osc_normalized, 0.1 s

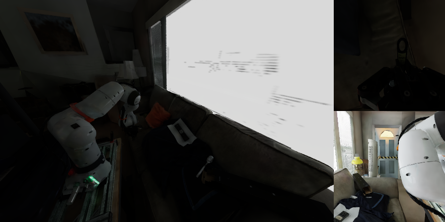R 203 482 -23, -1 -10 -100, -99 14 0, 18. Camera 270 -455 794, 31 82 -48, 93 -36 0

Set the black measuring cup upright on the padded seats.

[-0.001, -0.001, -0.018, -0.004, 0.003, -0.005, 1.00]
